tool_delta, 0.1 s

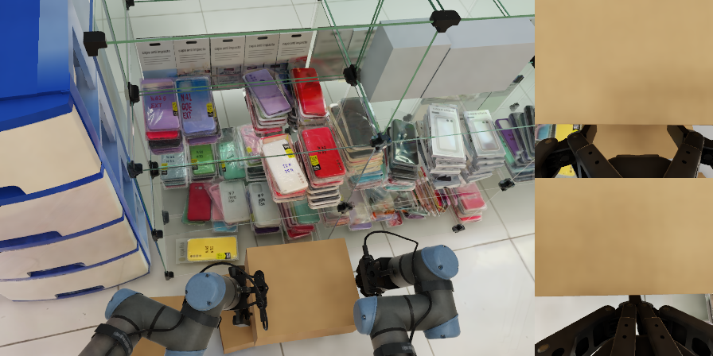R 341 1116 341, -39 92 11, -14 -17 97, 1. L 48 1128 300, 34 92 21, 13 18 -98, 88. Camera 1319, 8 86 51, 100 -9 0

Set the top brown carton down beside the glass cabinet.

R445503478501502497499 L560505520501500497500
